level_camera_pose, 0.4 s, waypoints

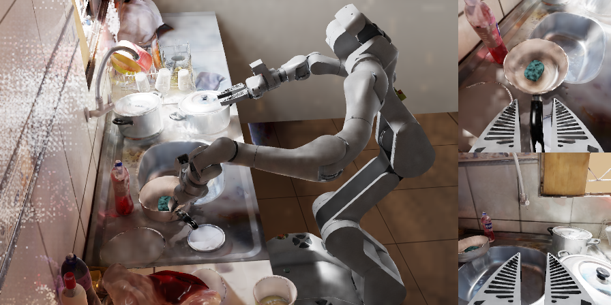R -26 1025 1872, -92 31 -23, -24 0 97, 47. L -155 1127 1342, -27 84 47, 86 -1 51, 64. Camera 1241, 0 56 83, 100 0 0
R493756718408531477476500597047 L461782585473584547586499551064

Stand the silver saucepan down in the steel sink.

R493756718408531477476500597046 L459793590473585545586500551057
